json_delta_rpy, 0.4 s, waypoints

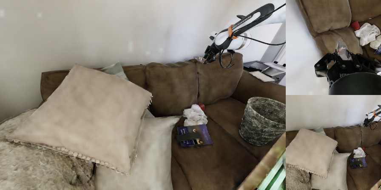R 710 -245 635, 47 -16 -87, -76 44 -48, 38. Camera 149 672 944, 69 -45 -57, -51 -86 6

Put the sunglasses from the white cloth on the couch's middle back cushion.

{"arm": {"position": {"x": 137.1, "y": -2.6, "z": 6.6}, "rotation": {"roll": -7.9, "pitch": -7.8, "yaw": 13.5}, "grip": 0.00}}
